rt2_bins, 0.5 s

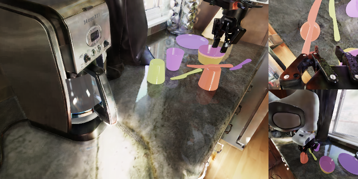R 439 -160 140, 5 11 -99, 84 -54 -1, 45. Camera 256 542 424, 52 -60 -60, -75 -67 1

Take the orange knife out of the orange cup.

0 110 131 137 135 123 112 123
